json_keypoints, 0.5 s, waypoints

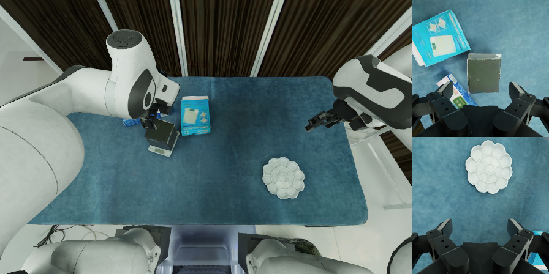R 443 -365 233, -8 22 -97, -33 91 24, 85. L 440 186 243, 1 0 -100, -97 24 0, 85. Camera 115 0 870, 38 3 -92, 7 -100 0
{"right": {"points": [452.5, -392.1, 349.6, 460.1, -412.9, 220.6, 425.1, -317.6, 245.6]}, "left": {"points": [439.7, 185.9, 362.8, 389.5, 199.2, 242.6, 491.1, 173.5, 243.1]}}

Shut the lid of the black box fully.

{"done": true}
